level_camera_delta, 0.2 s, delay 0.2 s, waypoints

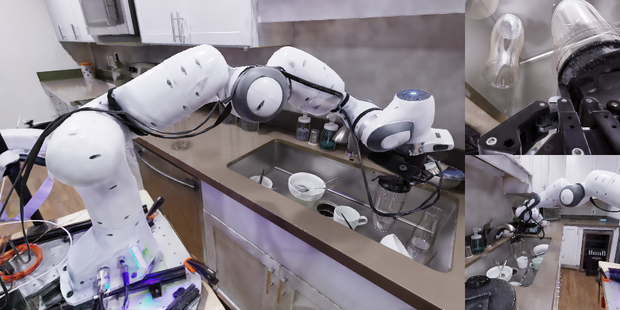R 582 444 619, 39 91 16, -38 0 93, 8. Camera 480, -1 47 88, 100 1 0

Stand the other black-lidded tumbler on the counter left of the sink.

R499454498499500500492
